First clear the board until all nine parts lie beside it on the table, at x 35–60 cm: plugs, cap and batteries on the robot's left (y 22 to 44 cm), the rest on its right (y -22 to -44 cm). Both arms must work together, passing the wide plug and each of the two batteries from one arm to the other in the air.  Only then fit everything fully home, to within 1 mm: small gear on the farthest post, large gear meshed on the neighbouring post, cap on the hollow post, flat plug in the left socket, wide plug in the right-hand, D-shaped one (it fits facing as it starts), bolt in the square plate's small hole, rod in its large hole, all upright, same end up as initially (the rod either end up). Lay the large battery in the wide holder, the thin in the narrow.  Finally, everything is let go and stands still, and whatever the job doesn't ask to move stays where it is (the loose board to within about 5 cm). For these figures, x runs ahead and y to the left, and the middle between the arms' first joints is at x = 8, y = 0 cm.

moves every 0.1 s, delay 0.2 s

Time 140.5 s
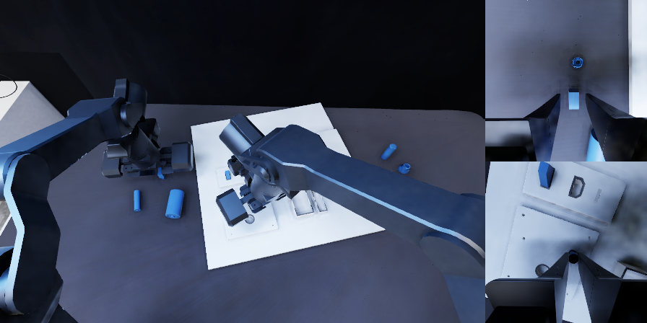C558 R503629305490598518587500550009 L443631323498598518600500508031

hold
hold
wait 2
R500500500500500500527 L500500499499500500475
R501500501500500501527 L500500499499500500475
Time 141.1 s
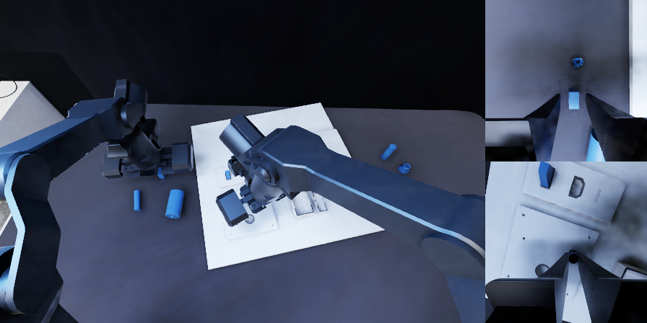C558 R503629305490598519587500550009 L443631323498598518600500508031

R500500500500500501518 L500500500500500500488
hold
hold
hold
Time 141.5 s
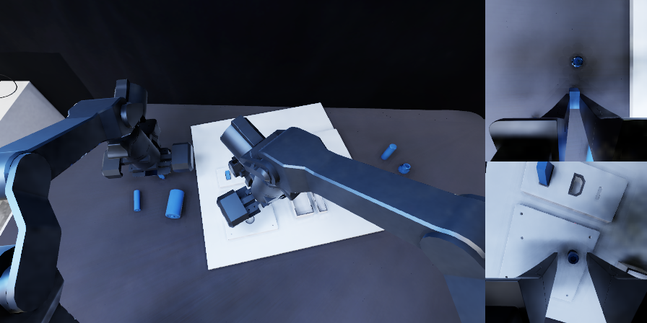C558 R503630305490598518587500550036 L443631323498598517600500508009

hold
R500486500 L499490500
R501471500 L500481500
R511466503507498504500 L510470500499492500500
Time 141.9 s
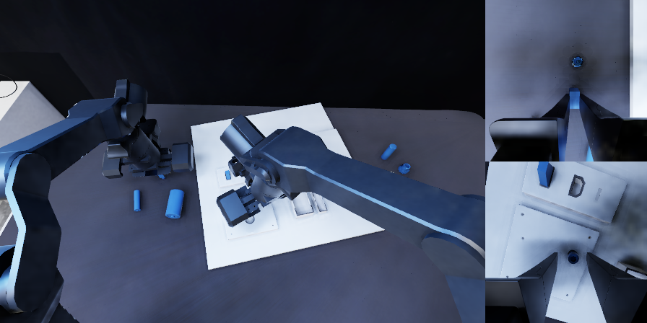C558 R503629305489598519587500550036 L443631323498598517600500508009

R523470505513496507500 L520465498498484499500
R528472508517495509500 L526462498498480498500
R528471509517495510500 L525463497497480498500
R528471507516494511500 L524462498497481498500
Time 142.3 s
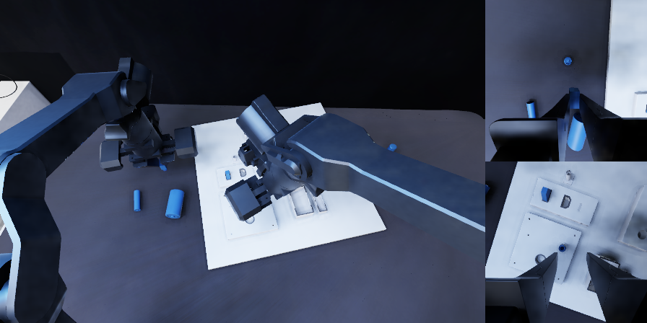C558 R509617306482594529585500553036 L449619323497599515598500522009

R527471507516494511500 L524463498497481498500
R517484504509497506500 L515478499499488499500
R506496501503499502500 L504493500500496500500
hold
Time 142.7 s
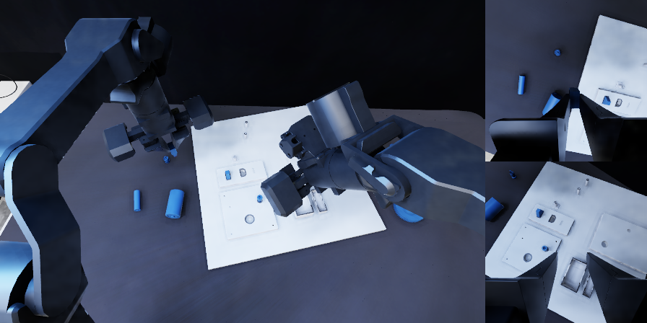C558 R519605310466582546581500559036 L459604322495599511589500546009

hold
hold
hold
R505501504500502500500
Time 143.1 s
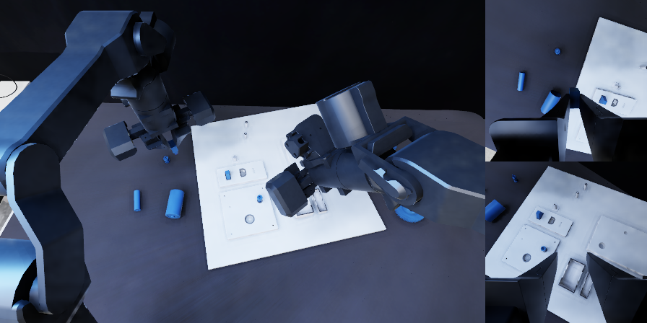C558 R520605310465581547580500559036 L459603323495599510588500547009

R518507514501507501500
R537513526503513501500
R555520534504519502500
R571523536506523502500
R583526532506526502500
